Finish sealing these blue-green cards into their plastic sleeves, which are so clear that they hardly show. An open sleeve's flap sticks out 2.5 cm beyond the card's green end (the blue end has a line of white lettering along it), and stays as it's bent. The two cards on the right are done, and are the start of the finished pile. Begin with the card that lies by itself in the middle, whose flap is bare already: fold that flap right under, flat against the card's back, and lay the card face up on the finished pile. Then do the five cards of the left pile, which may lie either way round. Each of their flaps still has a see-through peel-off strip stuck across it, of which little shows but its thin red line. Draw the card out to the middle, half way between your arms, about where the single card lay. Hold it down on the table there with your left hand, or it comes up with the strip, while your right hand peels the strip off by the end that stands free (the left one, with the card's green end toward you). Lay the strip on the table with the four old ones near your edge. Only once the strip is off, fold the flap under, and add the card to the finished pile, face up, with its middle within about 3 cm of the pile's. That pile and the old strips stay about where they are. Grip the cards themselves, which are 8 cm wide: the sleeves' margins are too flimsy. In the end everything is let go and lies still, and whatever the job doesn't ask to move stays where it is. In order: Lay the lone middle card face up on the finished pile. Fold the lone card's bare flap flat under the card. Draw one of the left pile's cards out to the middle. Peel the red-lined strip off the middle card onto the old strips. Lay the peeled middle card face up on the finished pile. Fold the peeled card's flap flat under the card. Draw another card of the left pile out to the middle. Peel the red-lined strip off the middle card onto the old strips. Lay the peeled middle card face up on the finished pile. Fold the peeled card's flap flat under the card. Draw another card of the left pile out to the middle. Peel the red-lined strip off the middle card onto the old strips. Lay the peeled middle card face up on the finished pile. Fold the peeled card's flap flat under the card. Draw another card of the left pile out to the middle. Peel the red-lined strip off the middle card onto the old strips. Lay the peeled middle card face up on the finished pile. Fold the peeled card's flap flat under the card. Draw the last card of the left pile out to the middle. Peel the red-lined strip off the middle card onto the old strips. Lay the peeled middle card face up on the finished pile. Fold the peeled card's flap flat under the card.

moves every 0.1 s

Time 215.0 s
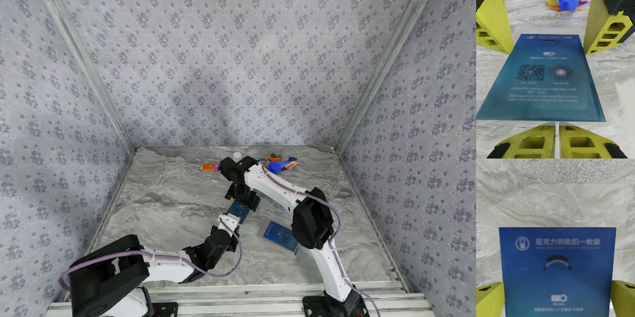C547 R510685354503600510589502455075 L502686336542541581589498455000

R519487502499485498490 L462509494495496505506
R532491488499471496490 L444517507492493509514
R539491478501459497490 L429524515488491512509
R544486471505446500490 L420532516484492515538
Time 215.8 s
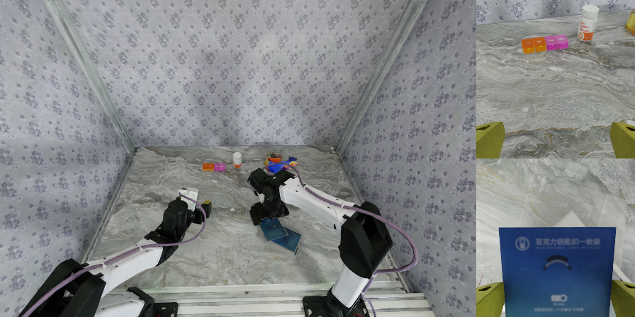C547 R535683336499600506592499539075 L463674356521541589598497478077

R529492483509433509490 L442529509478499509519
R520495489509445508490 L456531502479501507510
R515498492508455507490 L467537496478502505500
R506506499508469506490 L483545487478503504500
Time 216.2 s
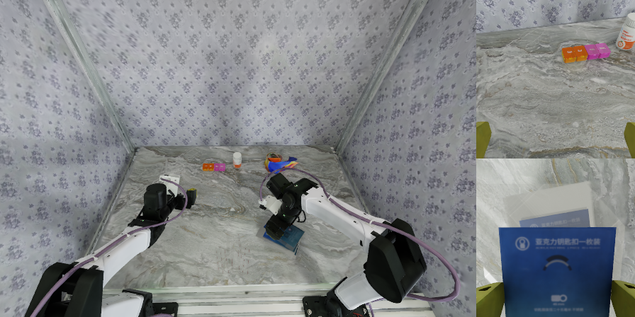C547 R544683330491600504563503578075 L447670365514544589599500484091

R501513503507480506490 L493546482479504503500
R498515506507488505490 L498543479481503502500
R496513508507493505490 L499541480482502502500
R496507510507496505490 L498539481483501502500
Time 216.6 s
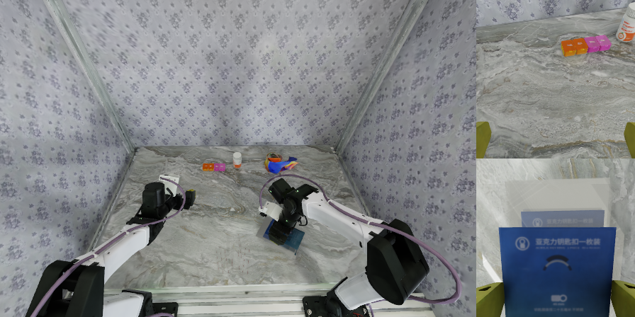C547 R544688329490599503554503584075 L447671365516547587598500481091

R496503509506497505490 L498538481483501502500
R497501508505498504490 L497538481484501502500
R498500507505498504490 L497536482485501502500
R499500506504499503490 L497530484487500501500
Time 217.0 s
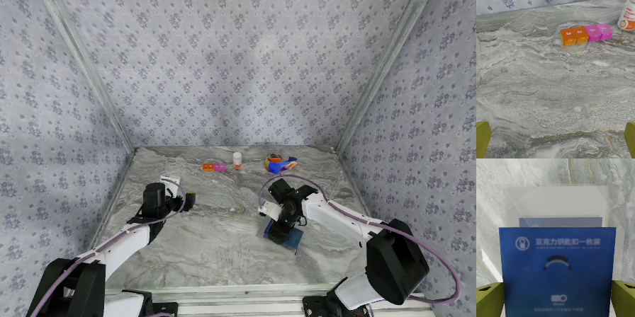C547 R544689330488599505553502585075 L446675363517552584598500481091

R499500505504499503490 L498525485489500501500
R499499505503499503490 L499520487492500501500
R499498504503499503490 L499515491494500500500
R499496503503499502490 L499509494497500500500
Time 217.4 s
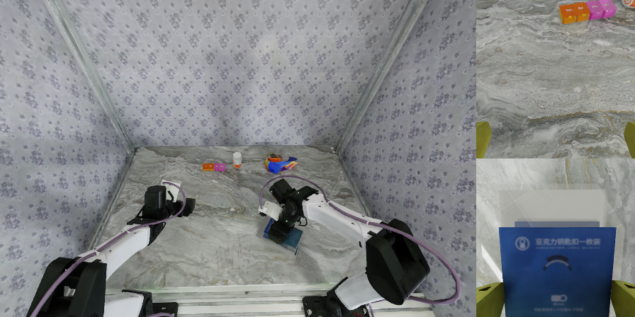C547 R544690331486599507552502585075 L446680360516559579598499480091

R499496501 L500502498
R499497500
L500498501
L500497501
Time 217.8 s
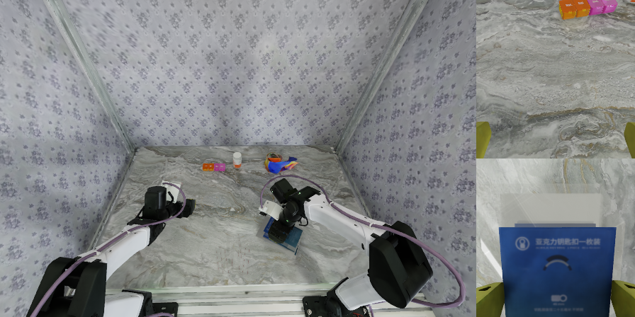C547 R544689331485599508552501586075 L446681359516560579598499480091

L500497501
L500498501
L500498501
L500498501
L500497502
L500497502
R501503500 L500497502
R501506500 L500497501
R501513500 L500497501
R500517500 L500497501
R500517501 L500497501
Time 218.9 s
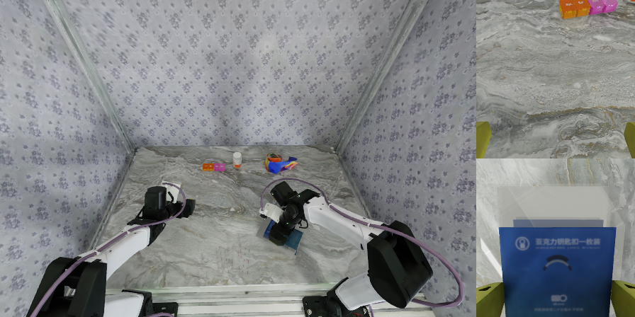C547 R544692330485599508552501586075 L446681359516560579598499480091

R499515502 L500498501
R498512504 L500498501
R498511503 L500498501
R499510503
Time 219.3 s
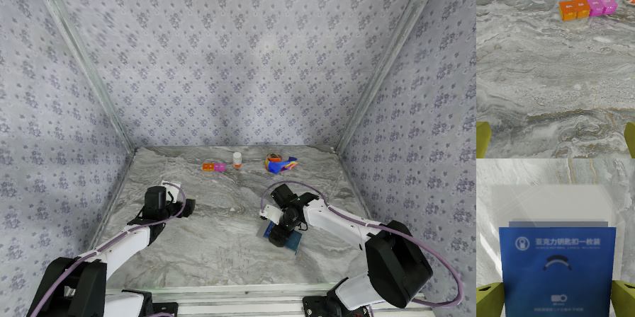C547 R544694330485598509552500586075 L446681360516559579598499480091

R500511502
R500509502
R500509501
R499508501
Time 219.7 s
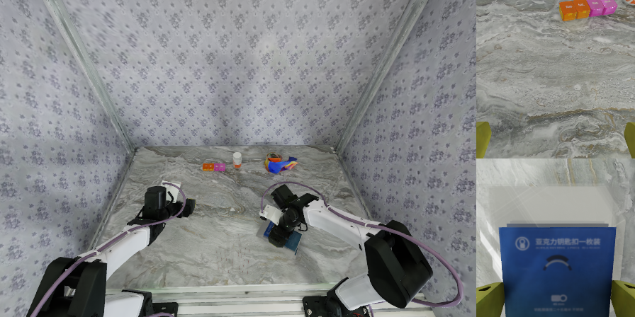C547 R544695330484598510552500586075 L446681360516559579598499480091

R500508500
R500508500
R500507500
R500506500
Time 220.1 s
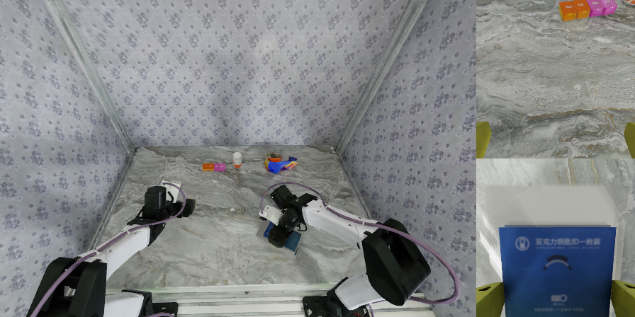C547 R544696330485598509552500586075 L446681360516559579598499480091

R500504500
hold
hold
R500501500500501500517
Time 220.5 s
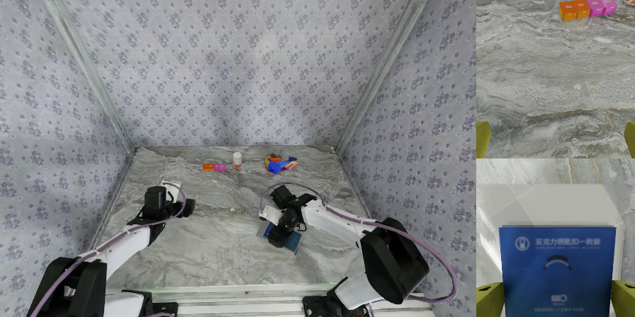C547 R544697330485599508552501586077 L446681360516559579598499480091

R500501501500501500517
R500501500500501500512
hold
hold
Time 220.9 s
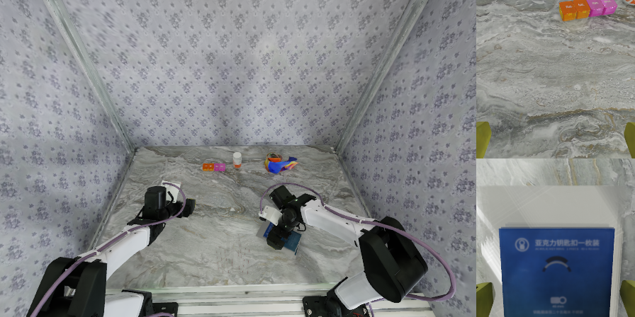C547 R544697330485599508552501586090 L446681360516559579598499480091

hold
R501498500
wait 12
R500495501
R500491501
R500480500
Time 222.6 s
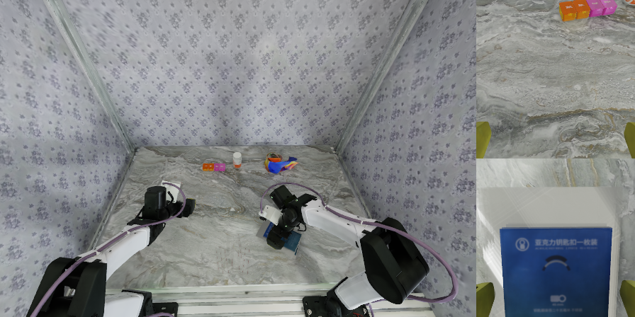C547 R544696330485598509552500585090 L446681360516559579598499480091

R500470500
R501461501
R503458501499501500500
R515464504500509502500
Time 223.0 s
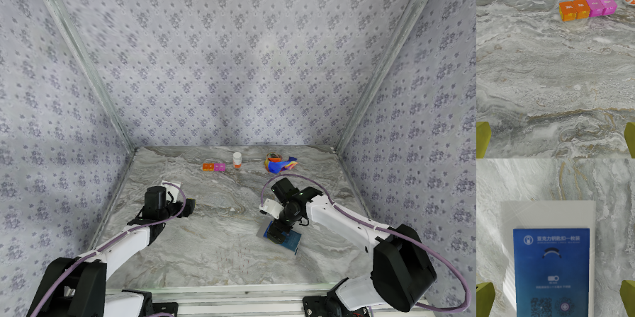C547 R543685333483598512553499585090 L446681360516559579598499480091

R527471508501516504500
R545476518505528509500
R554477527509537513500
R561483533514543515500
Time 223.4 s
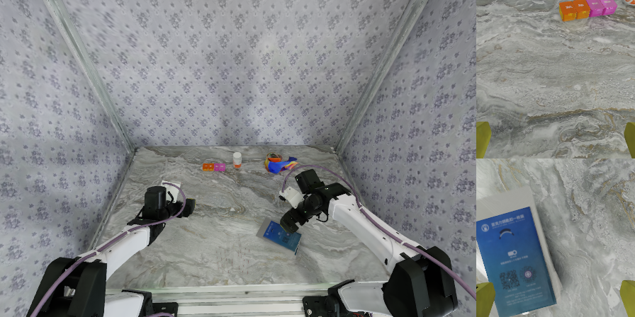C547 R557678338481596523573498569090 L446681360516559579598499480091

R560489539518546515500
R549493541520541513500
R541492542521536510500
R526491536518525507500
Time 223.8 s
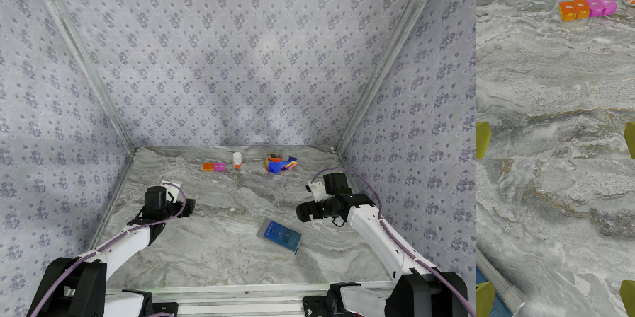C547 R575677345487589543596500529090 L446681360516559579598499480091

R519491530515517504500
R511491523512510502500
R508492517509506500500
R506493514507504499500
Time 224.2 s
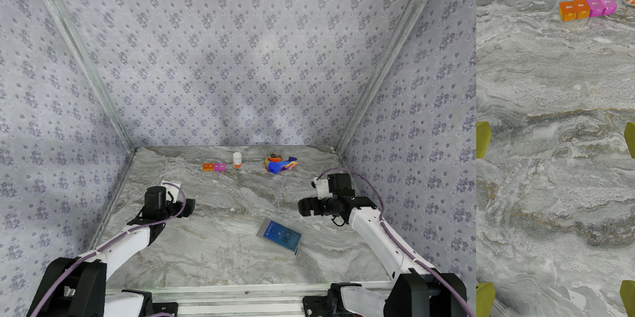C547 R579676349488585551598503517090 L446681360516559579598499480091

R506493512506503499500
R505494511505502499500
R505495511505502498500
R505495509505502498500
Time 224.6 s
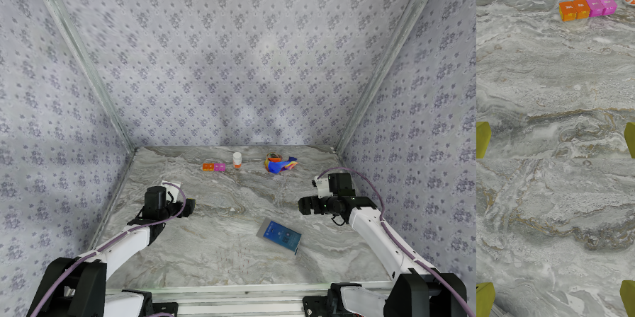C547 R579675351489584553599502516090 L446681360516559579598499480091

R503497507503501499500
R502498504
hold
hold
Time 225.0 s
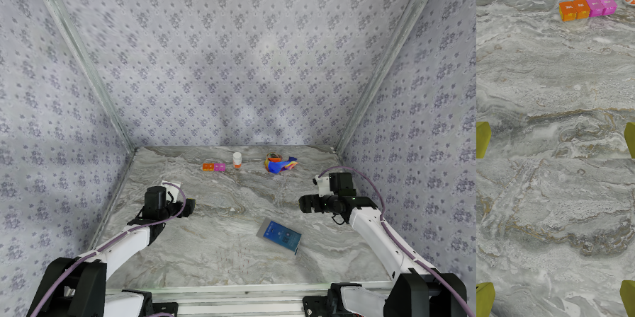C547 R580674352491582556599501515090 L446681360516559579598499480091

hold
hold
hold
hold
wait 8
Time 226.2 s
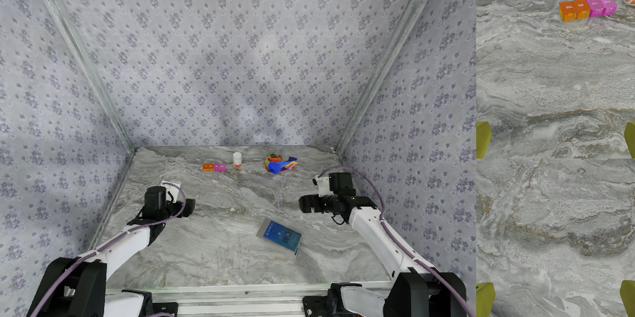C547 R580675352491582556599501515090 L446681360516559579598499480091

done
